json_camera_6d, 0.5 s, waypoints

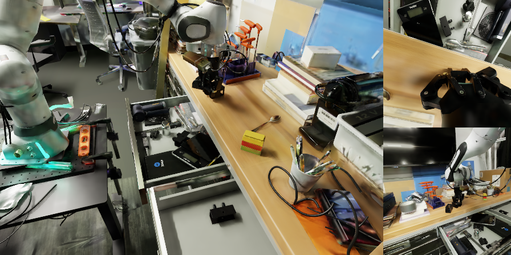R 74 -152 967, -2 79 62, -56 -52 64, 46. Camera 859, 0 -78 -63
{"arm": {"position": [0.074, -0.152, 0.967], "rotation": [-0.825, 0.333, -0.456, -0.564, -0.519, 0.642], "gripper": 0.046}}

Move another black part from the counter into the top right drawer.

{"arm": {"position": [0.074, -0.183, 0.915], "rotation": [-0.839, 0.339, -0.425, -0.544, -0.529, 0.652], "gripper": 0.005}}
